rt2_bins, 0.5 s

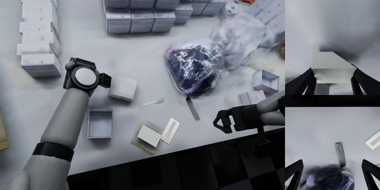R 301 -179 139, -1 1 -100, 0 100 1, 89. L 540 309 28, 8 33 -94, -97 24 0, 48. Camera 295 210 608, 27 -24 -93, -18 -96 19

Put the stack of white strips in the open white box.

0 128 128 128 128 128 128 3 89 111 163 129 126 133 239
